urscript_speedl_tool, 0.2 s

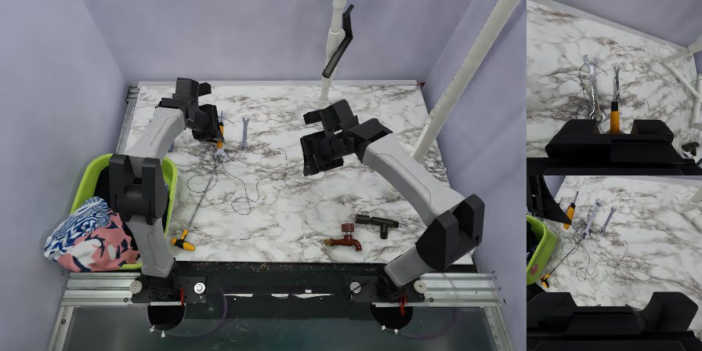R 141 777 445, -39 86 32, 87 24 43, 47. L -136 833 589, 40 82 42, 91 -40 -8, 15. Camera 948, 0 87 49, 100 0 0

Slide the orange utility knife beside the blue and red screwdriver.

speedl(in_tool([-0.019, 0.022, -0.013, -0.21, -0.08, -0.14]), a=5) # right
rq_move(95) # right
speedl(in_tool([0.134, -0.213, 0.062, 0.85, -0.01, 0.12]), a=5) # left
rq_move(255) # left
